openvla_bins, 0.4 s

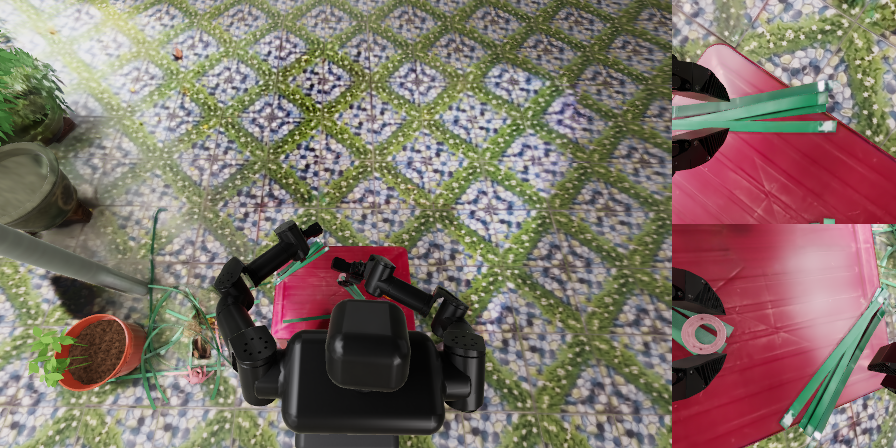R 27 238 1369, -41 29 86, 22 -89 40, 41. L -162 142 1374, 2 39 92, 56 76 -33, 28. Camera 1399, 0 -41 -91

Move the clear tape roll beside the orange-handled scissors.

163 114 133 129 144 162 0 162 120 154 131 131 124 71
